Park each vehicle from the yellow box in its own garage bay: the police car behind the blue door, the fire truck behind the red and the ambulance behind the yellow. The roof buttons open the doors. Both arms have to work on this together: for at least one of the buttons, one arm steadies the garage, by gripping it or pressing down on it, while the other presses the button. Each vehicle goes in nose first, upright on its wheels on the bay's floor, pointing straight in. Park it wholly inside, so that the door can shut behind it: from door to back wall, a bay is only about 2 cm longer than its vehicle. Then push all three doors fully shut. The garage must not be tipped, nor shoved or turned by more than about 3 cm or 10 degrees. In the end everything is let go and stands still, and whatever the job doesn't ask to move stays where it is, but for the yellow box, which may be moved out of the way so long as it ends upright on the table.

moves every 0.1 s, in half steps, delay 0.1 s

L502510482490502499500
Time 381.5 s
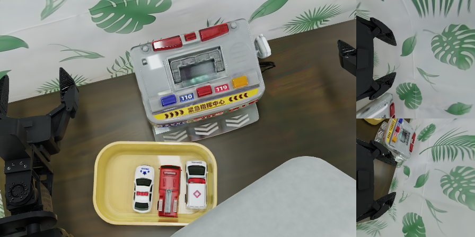C578 R577699335458558570585499552093e597689216 L434701317486530594599498515092e466690174

L506522463479504496500
L506524447471506495500e452490483
L507526439467508496500e442490488
L496512460480504502500
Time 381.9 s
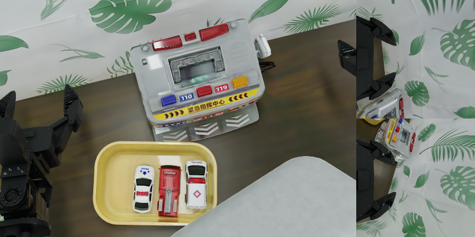C578 R577699335458558570585499552093e597689216 L436707310490543590599496513092e462689173

L500510464482504500500
L510526447471506495500
L509524441467508496500e461502529
L512520442467508496500e460504539
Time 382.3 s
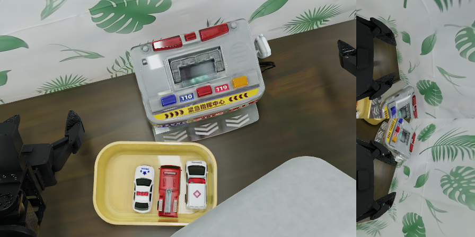C578 R577699335458558570585499552093e597689216 L438713298496563578600495508092e455689175

L510520443468506498500
L512518444468506498500
L512530428459506496500e357444514
L516532412449508494500e343426514
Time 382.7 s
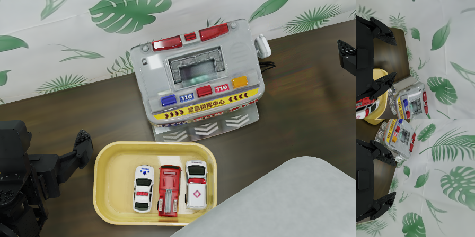C578 R577699335458558570585499552093e597689216 L443718290502575566600494504092e444687179

L521532401443508492500e331402515
L520534393441508493500e333390519
L508532407447504496500e365398515
L501534419454502499500e398412519
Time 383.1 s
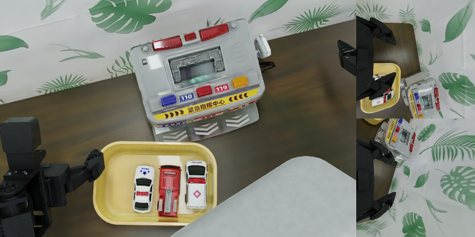C578 R577699335458558570585499552093e597689216 L449721279509588547599489501092e424676181

L504528449470504501500
L516516466482506498500
L513512476486504498500e470466517
L506508485490502499500e471468513
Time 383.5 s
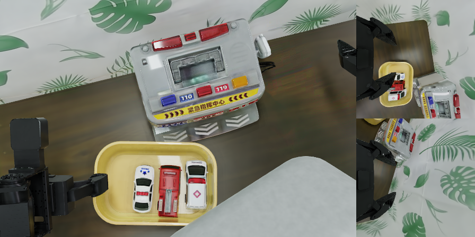C578 R577699335458558570585499552093e597689216 L451726269511595529599488500092e411665185

L504506485492502501500
L509506487492502499500
L507506487492502499500
L505506487492500499500e483480512
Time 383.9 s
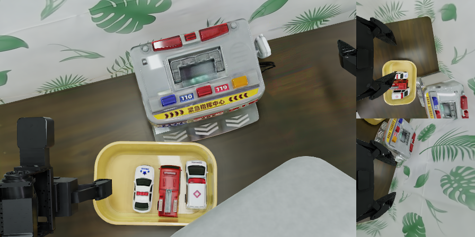C578 R577699335458558570585499552093e597689216 L453727266512597523599488500092e408661187

L507506487492500499500e483478512
L505504487494502501500
L503502494
hold
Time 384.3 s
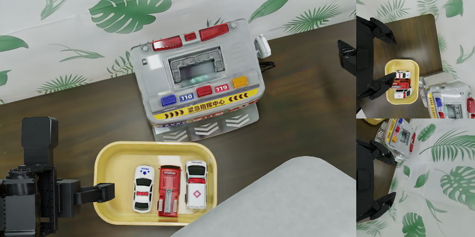C578 R577699335458558570585499552093e597689216 L454728264513598518599487500092e406659189

hold
hold
L504526504500498500460
L511550507500496500460
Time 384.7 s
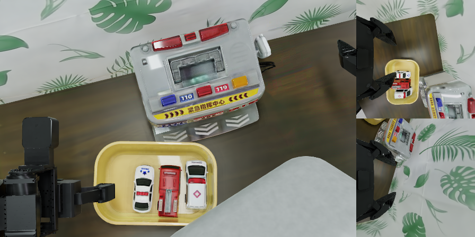C578 R577699335458558570585499552093e597689216 L454729264512598518599488500090e406660189

L514542500498496498460
L514534500498498498473
L509536505500498498488e509512505
L510536503500498498495e508512503
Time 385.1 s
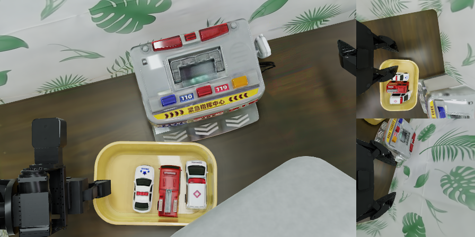C578 R577699335458558570585499552093e597689216 L456737265512598519599488502047e409664189

L504526502
L506520501
L504520502
L504518502
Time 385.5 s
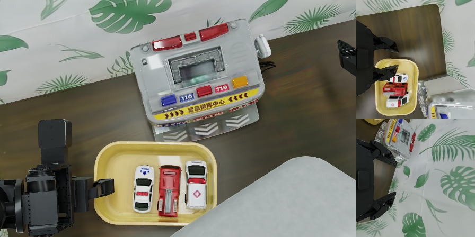C578 R577699335458558570585499552093e597689216 L456742266512598519599488503044e411666189

L504516502
L504516502
L504516502
L504512502
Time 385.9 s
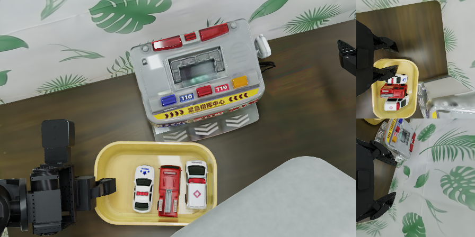C578 R577699335458558570585499552093e597689216 L457745267512598519599488503044e412668189

L502506500
hold
hold
hold
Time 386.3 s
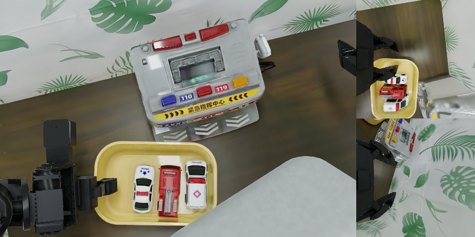C578 R577699335458558570585499552093e597689216 L457746267512598519599487503044e413669190

L500502500498500500460
L500500500498500500460
L502500500500500500465
L500500500500500500484
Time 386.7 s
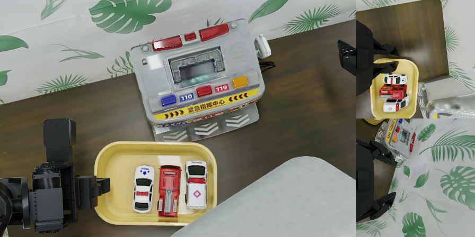C578 R577699335458558570585499552093e597689216 L457746267512598518599487503009e413669190

hold
hold
hold
R471504493500494500500 L474500487500494500498
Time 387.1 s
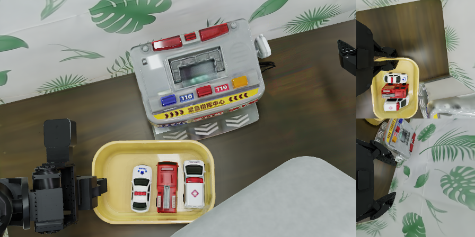C578 R577699335458558570585499552093e597689216 L457746266512598518599487503002e412668189

R442508486498486500500 L447500472500488500498
R450506487498488500500 L451500475500492502498
R452506487500488498500 L455500477500492502498
R440508483500486498500e524492499 L453500475500490500498
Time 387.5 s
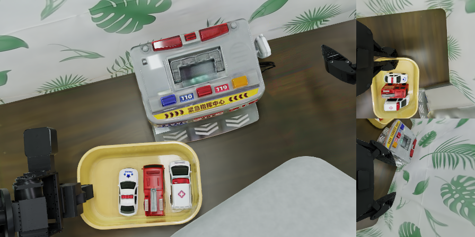C578 R568700333453558567582500558093e598689216 L450746263511598519599487509002e410663184

R423508478498482498500e529492505 L440500468500488500498
R454506485498488498500 L461500478500492502498
R452504487500490500500 L460498484498492502498
R440506487500486500500 L450498487498490500498
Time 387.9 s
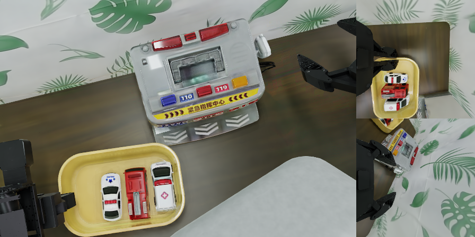C578 R557702330448559562576500565093e601688217 L441746259510598520598487515002e407656178

R424506482498482500500e517498522 L434500489500488500498
R453504491500490500500e516498518 L459500493500492502498
R453504489500488500500 L460498502500494502498
R446506486500486498500 L459498511500494500498
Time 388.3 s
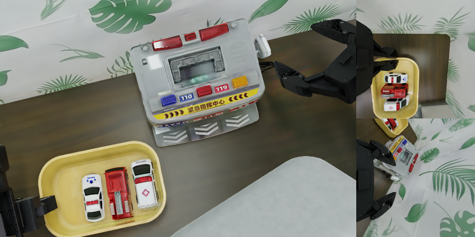C578 R546703327443559557570500571093e603688220 L432746257509598520597487522002e405652175

R442506484498486498500 L449500514500492500498
R453506489498490500500 L461500512500492500498
R473502497 L477498507
R479504496500496500500 L483498510
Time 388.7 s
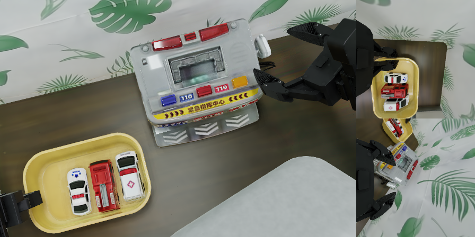C578 R536704325439560551565501576093e604688224 L424746259508598521596487526002e404651176

R479502496500494498500 L481500514500498500498
R479504496 L482500516
R484502498 L485500514
R486504498500496500500 L489500511500498500498
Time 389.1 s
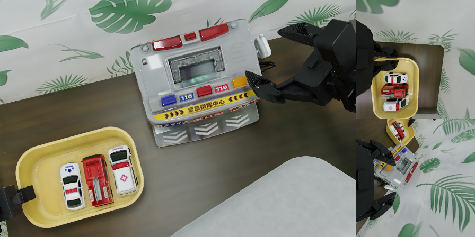C578 R533704324438561549562500578093e603689225 L421746262507598521595487528002e404651178

R488502497 L491498509
R488502497 L491500507
R488500497500498500500 L491500509
R488500497e505498511 L491500509500498500498
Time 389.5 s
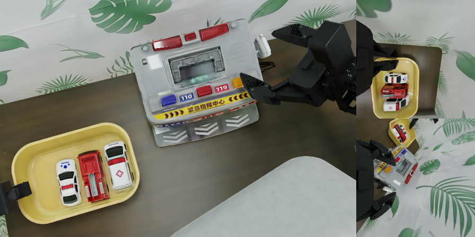C578 R530705323437561548561500579093e603689226 L418746263507598521595487529002e403651180

R494500499 L494500505
hold
hold
hold
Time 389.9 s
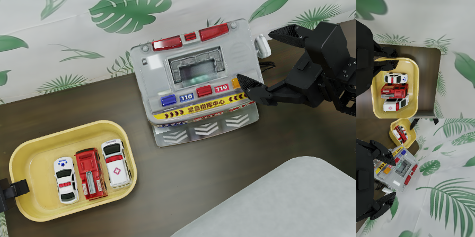C578 R529705323437561548561500580093e604689227 L417746264506598521595488529002e403652181

hold
R500500502500498500460 L502500500500500498514
R500500502500498500460 L502500500500500498512
R500500502500500500460 L500500500500500500509
R500500500500500500460
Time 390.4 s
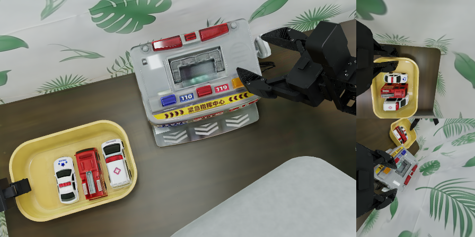C578 R529705323436561548560500580064e604688227 L417746264507598521595487529011e403652181

R500500500500500500460
R500500500500500500460
R500500500500500500466
R500500500500500500481
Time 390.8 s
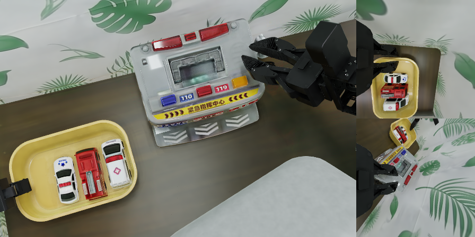C578 R529705323436561548560500580013e604689227 L417746264507598521595487530012e403652181

R500500500500500500494
hold
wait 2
L499470494
L497440488
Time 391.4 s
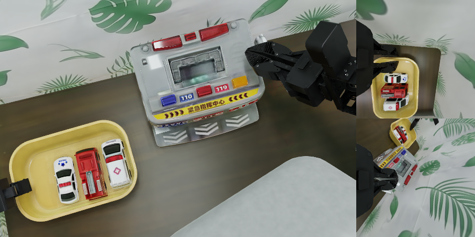C578 R529705323436561548560500580000e604689227 L418745264507598520595487530012e403651181

L502432500
L515442508500500504500
L539456522498502504500
L552464530499502506500
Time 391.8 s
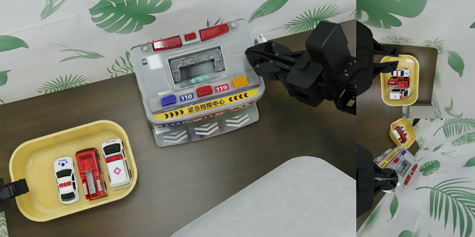C578 R529705323436561548560500580000e604689227 L421734264506598520595488530012e401645180

L551470528
L554472530500502502500
L556470534500502504500
L565468537
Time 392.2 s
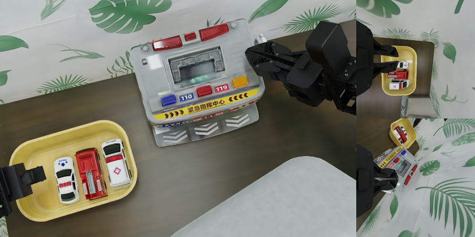C578 R529705323436561548560500580000e604689227 L430727269502598519595492530012e400647186

L545478527500502502500
L543478527
L552472530500500504500e503514548
L565468537e505514560
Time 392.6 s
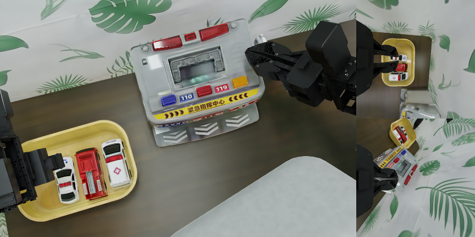C578 R529705323436561548560500580000e604689227 L440723275500598518595495530012e402654193

L543478523500504502500
R496520502 L543480523498504502500
R492538505 L550474531e499492564
R494556501496498498500e508496483 L565468537500500502500e487462580
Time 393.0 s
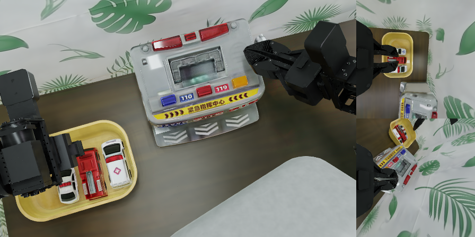C578 R528706324436560548560500580000e604689227 L449718280498598517596496529012e403656203

R496538498e513494492 L537478522
R500528498 L538484520499504506500
R498524498 L551482528
R500532496 L562476535
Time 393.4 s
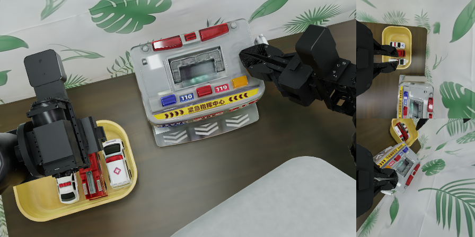C578 R527713325436561547559500581000e605688225 L459713286496598517596499529012e402651216

R500524496 L539484522500502504500
R502518496 L541492524e511470561
R502516496e515494492 L553496528e522472572
R502518496e517492492 L564494535
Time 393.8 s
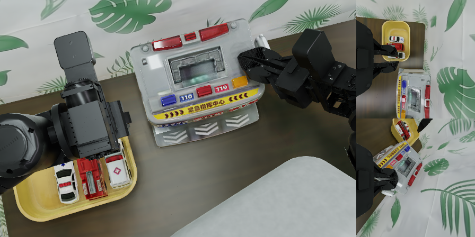C578 R527716325436561547559500581000e605688224 L469710291495598517596500528012e404646229

R506518495 L541496524
R508516495 L543500523e526480553
R508516495 L547504527498500502500e531476559
R508516495 L549504527
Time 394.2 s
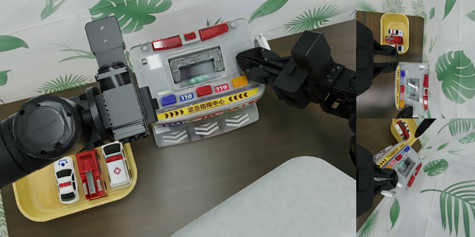C578 R526716325435560547559500581000e606687223 L480710296495598517596500528012e410643240

R508516495 L539504522
R508516495 L524502515e517476530
R508516495e514494498 L518502514e511466529
R508516495e516494500 L514500515
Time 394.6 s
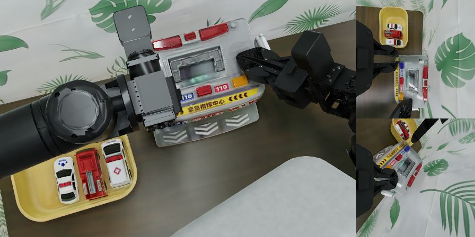C578 R526716325435560547559500581000e607687223 L487711300495598517596500527012e415641248

R508516495 L515502512
R508516495 L515502510
R508516495 L511502509e508464521
R508516495 L509502507e509452523
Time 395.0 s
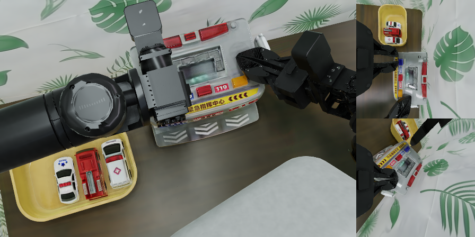C578 R526716325435560547559500581000e608687224 L491711302495599516596500527012e418638252

R508516495 L501498510
R508516495 L507502507
R508516495 L509502507
R508516495 L505500506e507470511
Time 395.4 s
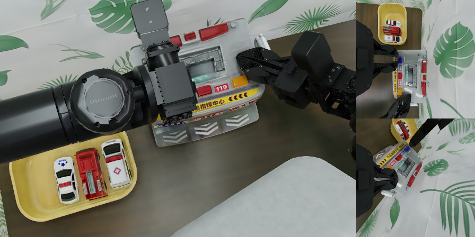C578 R526716325435560547559500581000e608687224 L493711303494598517596501527012e419633255

R508516495 Le503470510
R508516495 L492498505
R508516495
R508516495
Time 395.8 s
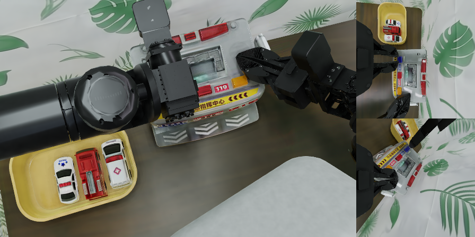C578 R526716325435560547559500581000e608687224 L493711303494598517596501527012e420629257

R508516495
R508516495
R508516495
R508516495
R508516495
R508516495
R508516495
R508516495
R508516495 L502514500
R508516495 L502528502
R508516495 L502536500
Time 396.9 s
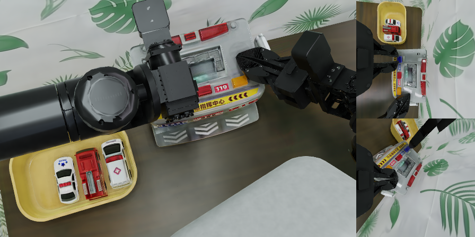C578 R526716325435560547559500581000e608687224 L493712303494598517596501527012e420629257

R508516495 L502536500e511490511
R508516495 L502522500e509484511
R508516495 L496508502
R508516495 L496490498
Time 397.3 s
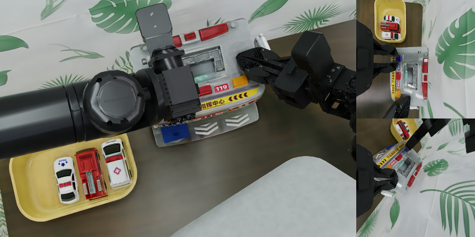C578 R526716325435560547559500581000e608687224 L494717303495598517596500527013e422629258

R508516495 L494474499
R508516495 L496462498
R508516495 L498460500
R508516495 L500476500e498474502
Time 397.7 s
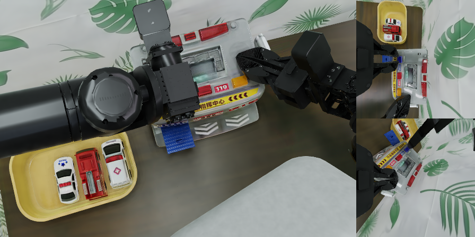C578 R526716325435560547559500581000e608687224 L493712303494598516596501528013e421626258

R508516495 L500490502e502480504
R508516495
R508516495
R508516495
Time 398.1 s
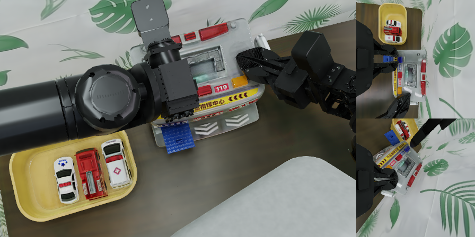C578 R526716325435560547559500581000e608687224 L493710303494598517596501527013e420623257

R508516495
R508516495
R508516495
R508516495
R508516495
R508516495
R508516495
R508516495
R509498491 L474502485500500500540
R511482489 L447504472500500500540
R507478493 L451504475500500500533
R499474494 L451504475500500500515
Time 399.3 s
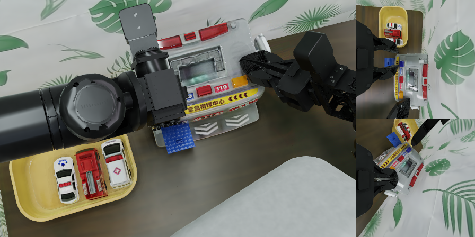C578 R528716323436562546559501580000e609686224 L488710300494598517596501527045e416623253

R499482488 L442506470500500500505
R500484482 L430508466
R501490488 L453506477e472484463
R500492482 L457512475e474486465
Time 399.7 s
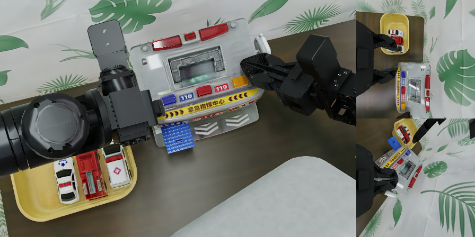C578 R528713320436562546559501581000e609686223 L477712294495598517596501527054e408622244

R501496474 L446518468496500500500
R498498466 L435524457494500501500
R497498476 L457514475
R496500484 L463522472496500498500
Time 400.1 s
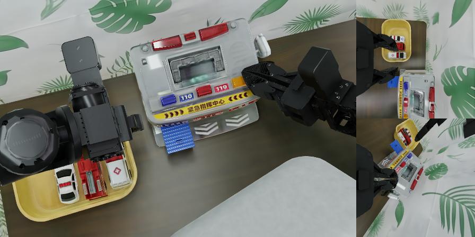C578 R529713316436562546559501580000e610685218 L467715288495599515596501527054e402621236

R497502490 L458534468494502497500
R497506488 L445544460490500499500
R497504492 L463530472494500501500
R498510496e511492493 L467534474494500499500
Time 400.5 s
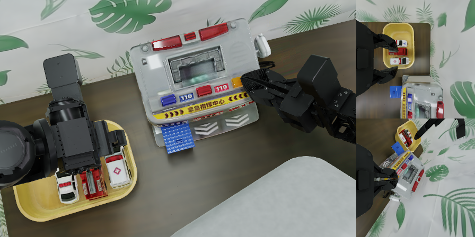C578 R528714313436561546559501581000e611684215 L460721282496599510597501525054e399622229

R498514500e513492494 L464544468492502497500
R500518498 L453554461490500499500
R500510498 L465562472492500501500
R500504498 L475570479494500501500
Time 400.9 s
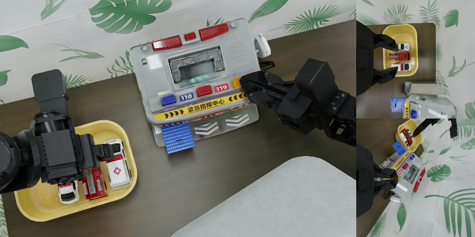C578 R528717313436561547559500581000e612683215 L454730276498600506597500524054e397624225

R500504498 L488550485e502528500
R494486497 L493544491e504528502
R487468493 L496548502
R469466493504500504500 L496534500
